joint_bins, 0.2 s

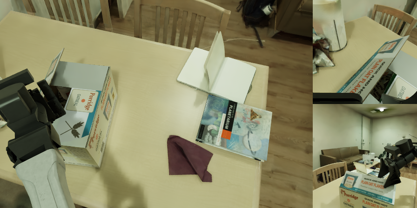R joints 47 107 102 -24 -1 -3, 369 389 245, 59 64 -49, 75 -66 4, 71. Camera 145 0 814, 50 14 -85, 27 -96 0

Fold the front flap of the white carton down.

123 127 117 133 126 127 244
